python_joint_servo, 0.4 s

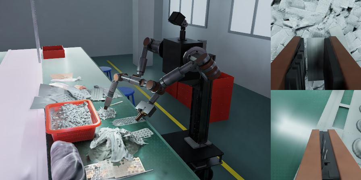R joints -66 104 19 -81 -32 76 68, 348 88 25, 77 30 -56, 36 -93 0, 0. L joints -140 -115 148 -42 -22 67 -48, 542 -101 68, 26 -27 -93, -39 -91 15, 11. Camera 938 1681 876, -32 -88 -34, -94 34 0
right.servo_j([-1.145, 1.808, 0.328, -1.418, -0.552, 1.327, 1.189])
right.gripper.move(0.000)
left.servo_j([-2.445, -1.999, 2.578, -0.725, -0.388, 1.166, -0.829])
left.gripper.move(0.011)

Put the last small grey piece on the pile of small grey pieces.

right.servo_j([-1.140, 1.811, 0.330, -1.427, -0.542, 1.340, 1.176])
left.servo_j([-2.442, -1.991, 2.576, -0.746, -0.388, 1.168, -0.832])
left.gripper.move(0.033)
